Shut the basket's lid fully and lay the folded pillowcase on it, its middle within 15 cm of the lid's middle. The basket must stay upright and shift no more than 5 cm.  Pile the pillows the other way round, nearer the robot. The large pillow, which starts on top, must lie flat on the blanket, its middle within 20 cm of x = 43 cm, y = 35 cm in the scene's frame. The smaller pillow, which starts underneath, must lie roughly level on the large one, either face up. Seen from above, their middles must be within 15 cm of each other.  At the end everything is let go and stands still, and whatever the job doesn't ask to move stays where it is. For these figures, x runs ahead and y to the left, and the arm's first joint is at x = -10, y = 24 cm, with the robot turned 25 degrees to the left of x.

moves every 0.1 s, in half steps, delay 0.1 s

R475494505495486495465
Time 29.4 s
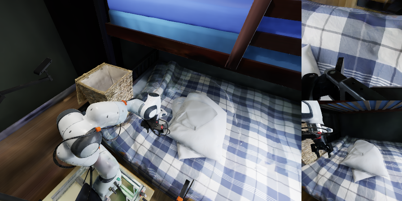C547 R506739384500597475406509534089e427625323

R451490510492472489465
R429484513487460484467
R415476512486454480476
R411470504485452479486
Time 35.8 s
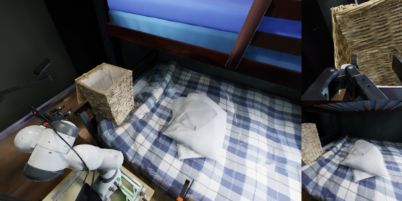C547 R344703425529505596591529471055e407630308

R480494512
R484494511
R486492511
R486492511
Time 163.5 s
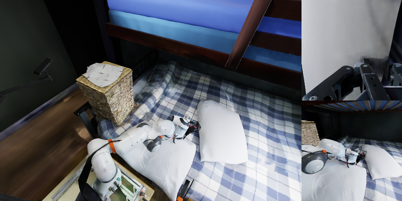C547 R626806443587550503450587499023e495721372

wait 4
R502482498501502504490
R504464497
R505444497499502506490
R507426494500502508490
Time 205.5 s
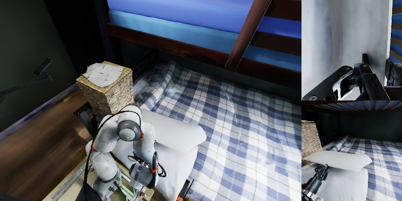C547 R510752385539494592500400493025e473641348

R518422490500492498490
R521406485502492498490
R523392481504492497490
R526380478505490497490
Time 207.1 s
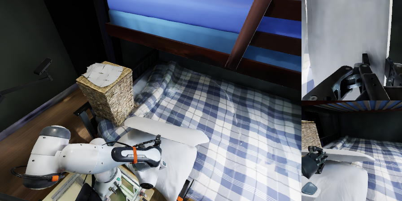C547 R515719374521528594506404527025e403633303

R485438497510500500490
R486452501513498501490
R490456502513498503490
R490456502513496503490
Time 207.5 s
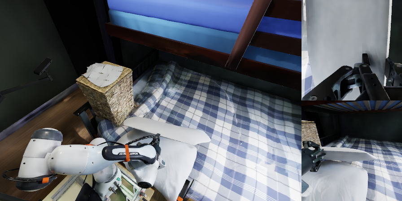C547 R514715373523529593506404528025e395636303

R492456502513496501490
R493462504510496500490
R496470501508498500490
R500482500
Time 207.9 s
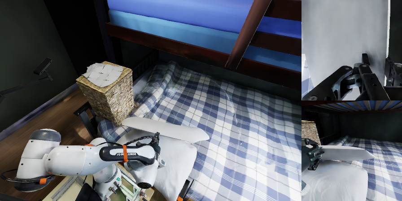C547 R512711374522525594506403525025e393637302

R502492500
R504500499
R506504499
R506504499
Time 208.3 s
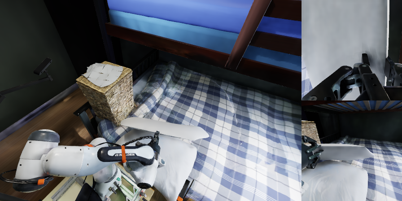C547 R512709374521524595506403523026e391638302

R506504499
R504504499
R504504499
R502504502
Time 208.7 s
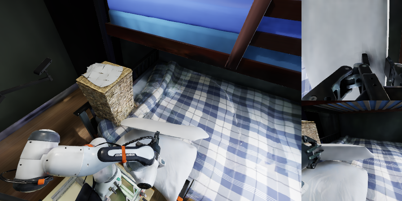C547 R512709374521523595506403523026e392638302

R502504502
R502504502
R500504502
R500504502
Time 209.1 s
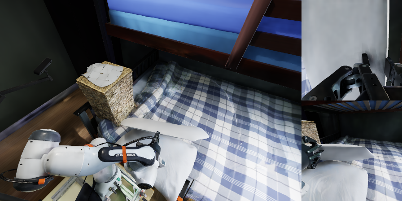C547 R513709373521524595507403523026e392637302

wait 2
R493514487505498497490
R484526471513498495490
R477538458515498495490
R471546451517498494490
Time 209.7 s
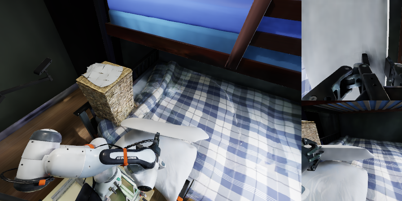C547 R512711371521521596507402520026e394637302

R469552451511498494490
R468556454507498494490
R470560455
R471564457
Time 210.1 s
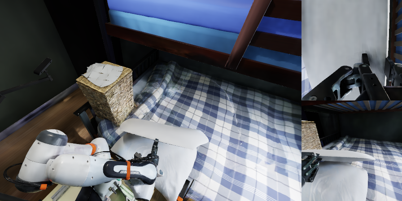C547 R510717364523513597505401512026e399635301

R471568457497498496490
R473570459e572470524
R473572461496496499490e587468527
R474576463494496499490
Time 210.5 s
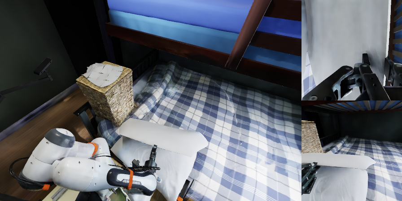C547 R508724357525511596504401510024e406632302

R476580464494494499490
R475580466492494500490
R477586468490492502490
R477592470488494502490e669480569
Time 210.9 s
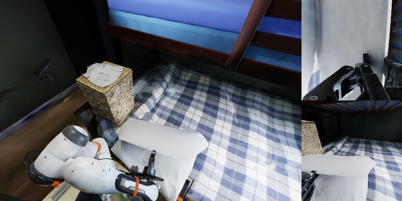C547 R506731351525509596503400509022e419629304

R478594474486494503490
R479600476485494505490
R479606480483494506490e732526642
R478610482481494506490
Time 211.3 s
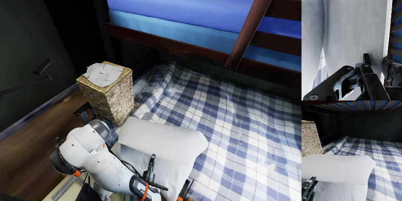C547 R506736347525507597502400507022e438627312

R477600486481494508490
R474596491483494508490
R472588492488496509490
R472580494489498506490
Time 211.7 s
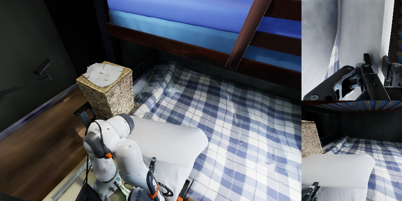C547 R506744345524512597502401512021e459631325

R473570495491498506490
R473566499491498506490
R474562501491498506490
R474562501493498506490
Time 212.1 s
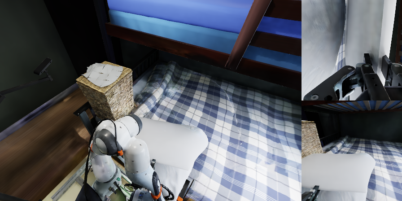C547 R506748343523513596502401513020e468635328

R474562501493498506490
R474564501493498506490
R474560503493498506490
R475554505493498504490
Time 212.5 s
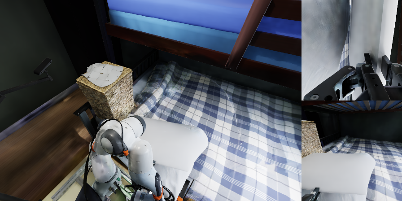C547 R506751342523514596503401513020e472637329

R473544510495498503490
R474538512495498503490
R474534512
R474534512
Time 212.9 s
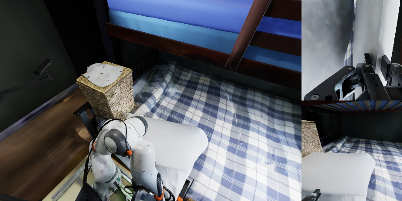C547 R506753342523515596504401515019e474639330

R474532512
R476528513
R482518512
R489508508
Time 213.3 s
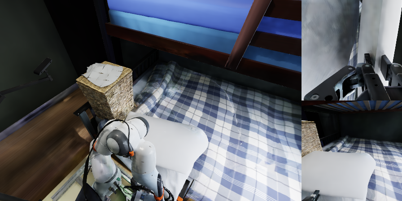C547 R503757342523517596504401516019e476640330

R497500507
R501496504
R503494504
R503494504
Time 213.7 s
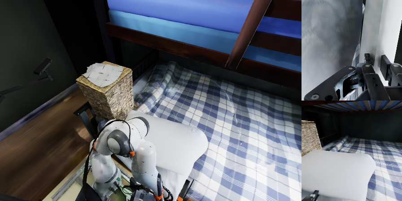C547 R502758343522518596505402517018e476640330

R503494504
R503494504
R503492504
R502494502
R502494502
R502494502
R502494502
R502496500
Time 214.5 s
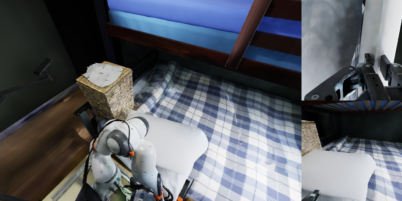C547 R502758343522517596504402517018e476640330

hold
hold
hold
hold
R500500498500500502525
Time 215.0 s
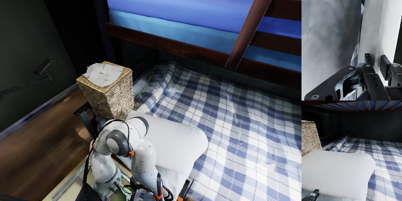C547 R502758344522517596504401517018e475640330

R500500498500500502525
R502500498500500502525
R501500494500500502517
R504500489500502500508
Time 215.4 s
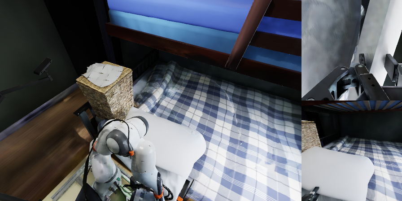C547 R502758345521517596504401516038e475640330

R504500489
R504500489
R504500489
R504500489
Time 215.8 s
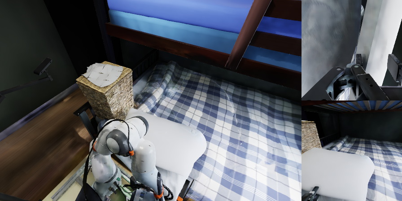C547 R502758345521517596504401516042e475640330

R504500491
R503500493
R503500495
hold
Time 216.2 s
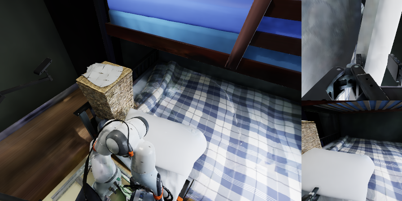C547 R502758343523517596504401517042e475640330

hold
hold
hold
hold
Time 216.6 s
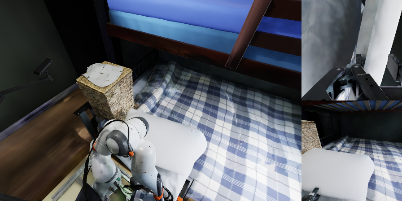C547 R503757343523517596504401517042e476640330

hold
hold
hold
hold
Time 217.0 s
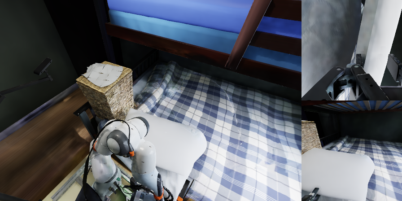C547 R502758343522517596504401516042e476641330

hold
R498504502
R498510502
R498514502
R500518502
R502520500
R502522500
R502522500
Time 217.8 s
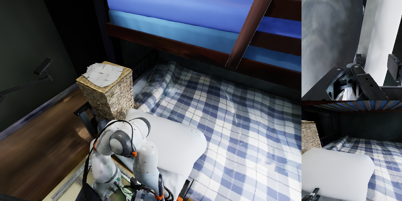C547 R502759343521517596506401516042e478642330

R502522498
R502518498
R502512498
R502508498
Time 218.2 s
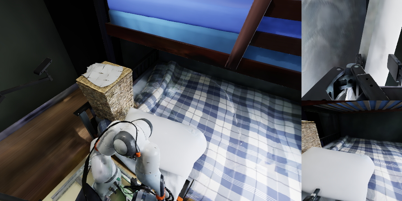C547 R502762344521517596506401516042e481644331

R502504498
R502504498
R502502498
hold
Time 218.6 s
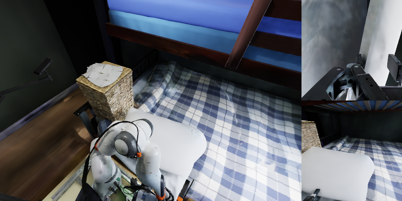C547 R502762344521517596506401516042e482645331

hold
hold
hold
hold
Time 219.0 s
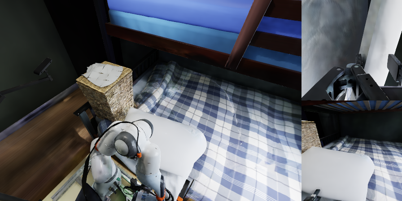C547 R502762343522517596504401516042e482645330

hold
R500506502
R500512502498500502500
R500516502496500503500
R498520502495500503500
R498522500492500502500
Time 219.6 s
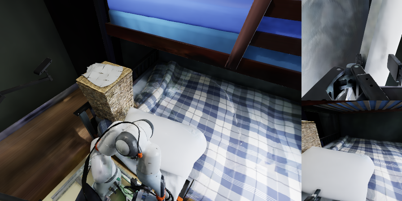C547 R503763344523517596505401516042e483646331

R498526500492498502500
R498528500490498502500
R498530502490498502500
R498524500490498502500
